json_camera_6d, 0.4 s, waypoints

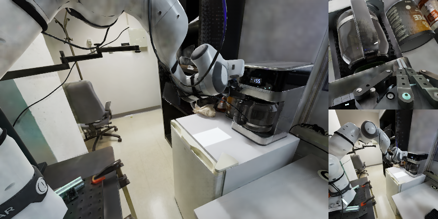R 371 -100 675, 74 30 61, -31 -64 70, 0. Camera 463, -7 -91 -42
{"arm": {"position": [0.371, -0.100, 0.675], "rotation": [-0.601, 0.703, 0.380, -0.314, -0.645, 0.697], "gripper": 0.000}}

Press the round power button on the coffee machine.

{"arm": {"position": [0.374, -0.099, 0.675], "rotation": [-0.615, 0.697, 0.368, -0.306, -0.641, 0.704], "gripper": 0.000}}
